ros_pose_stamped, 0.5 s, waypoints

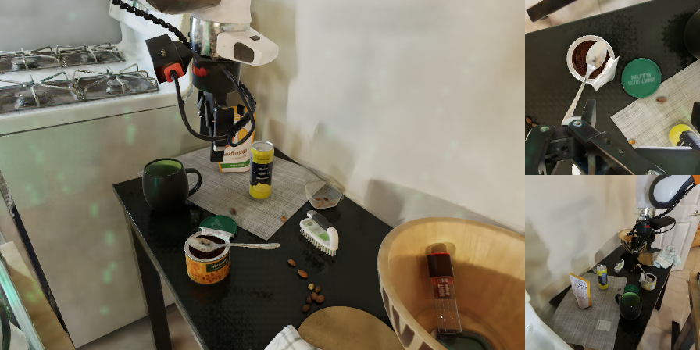R 414 15 236, -7 8 -99, 40 91 5, 88. Camera 99 -434 524, 60 60 -53, 73 -69 4
pose: {position: {x: 0.4138, y: 0.0155, z: 0.2361}, orientation: {x: -0.206, y: -0.977, z: -0.033, w: 0.043}}
gripper: {position: 0.0879}

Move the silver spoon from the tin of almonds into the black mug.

pose: {position: {x: 0.4584, y: -0.1183, z: 0.1288}, orientation: {x: -0.378, y: -0.912, z: -0.065, w: 0.143}}
